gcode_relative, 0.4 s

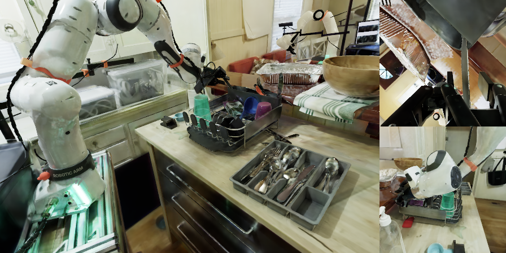R 768 343 197, 90 -3 -44, -32 66 -68, 34. Camera 172 -647 495, 30 84 -44, 92 -38 -10

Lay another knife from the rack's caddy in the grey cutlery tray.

G91 G1 X-0.7 Y-0.2 Z0.2 A0.0 B0.0 C0.0 S0.4
